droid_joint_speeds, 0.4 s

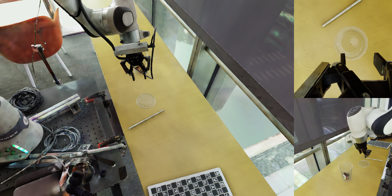R joints 10 22 9 -122 -38 131 -20, 528 98 133, 4 -44 -90, -92 33 -20, 53. Camera 356 -457 756, 21 56 -80, 94 -35 0

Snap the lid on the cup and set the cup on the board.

[0.07, 0.16, -0.09, -0.02, -0.32, -0.05, -0.07, 0.41]
